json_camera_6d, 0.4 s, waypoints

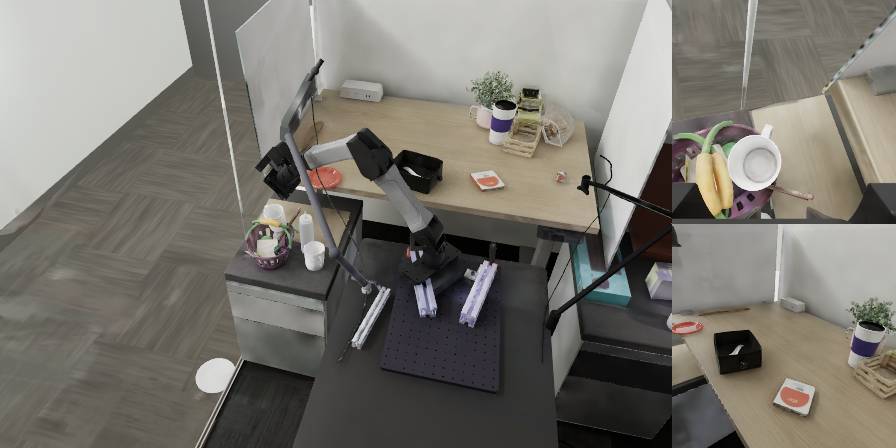R -175 -104 1806, -42 23 88, 51 -74 44, 39. Camera 1354, -1 -76 -66
{"arm": {"position": [-0.175, -0.104, 1.806], "rotation": [-0.747, -0.636, -0.191, 0.515, -0.736, 0.439], "gripper": 0.039}}

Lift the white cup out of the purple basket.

{"arm": {"position": [-0.172, -0.091, 1.815], "rotation": [-0.751, -0.641, -0.160, 0.524, -0.725, 0.447], "gripper": 0.039}}
